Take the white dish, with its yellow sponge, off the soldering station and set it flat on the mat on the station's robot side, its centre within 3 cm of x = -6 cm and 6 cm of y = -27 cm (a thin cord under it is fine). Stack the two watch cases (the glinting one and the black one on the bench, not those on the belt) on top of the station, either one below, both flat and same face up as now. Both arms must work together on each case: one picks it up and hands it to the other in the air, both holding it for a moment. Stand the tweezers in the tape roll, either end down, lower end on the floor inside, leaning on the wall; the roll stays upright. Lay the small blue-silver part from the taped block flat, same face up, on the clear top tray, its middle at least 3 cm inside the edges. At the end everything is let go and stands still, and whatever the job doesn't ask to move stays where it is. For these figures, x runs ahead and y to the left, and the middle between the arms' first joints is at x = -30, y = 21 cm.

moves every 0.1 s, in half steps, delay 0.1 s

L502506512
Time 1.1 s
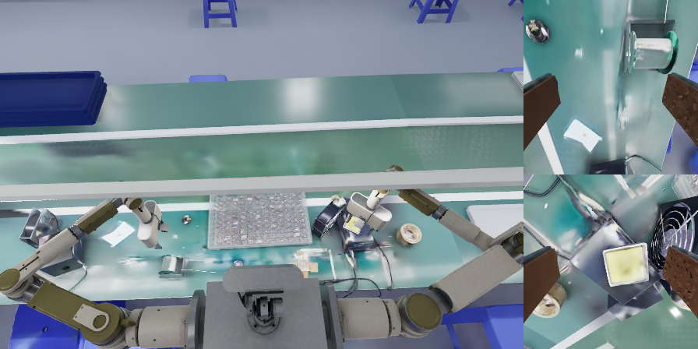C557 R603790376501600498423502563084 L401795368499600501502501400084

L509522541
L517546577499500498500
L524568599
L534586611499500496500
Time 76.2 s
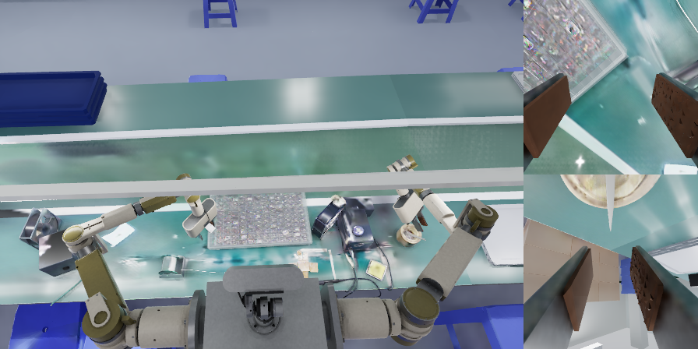C557 R677808382554567449568500573030 L445807379500600500439500421066

hold
hold
hold
hold
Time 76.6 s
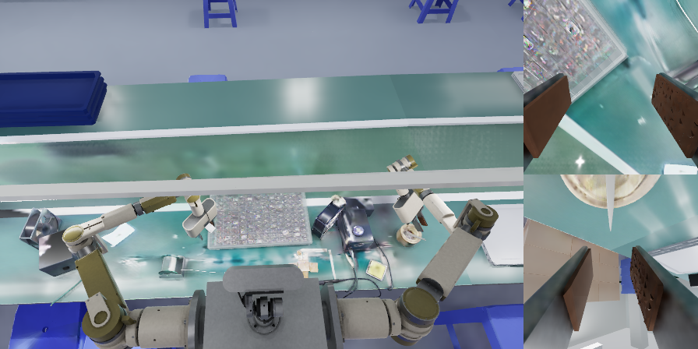C557 R677808382554567449568500573030 L445807379500600500439500421066

hold
hold
hold
hold
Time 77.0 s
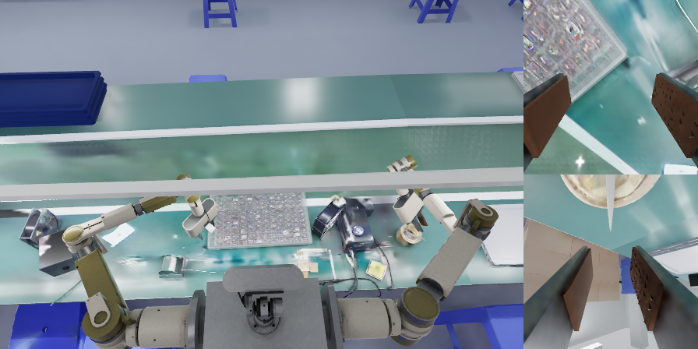C557 R677808382554567449568500573030 L445807379500600500439500421066

done
